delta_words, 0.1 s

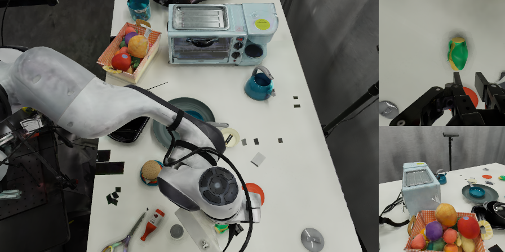R 106 787 103, 15 99 -3, -59 11 80, 25. Camera 935, 0 89 46, 100 -1 0

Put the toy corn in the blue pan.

R right 4 down 33 near 2 ccw 1 tipleft 1 open 40
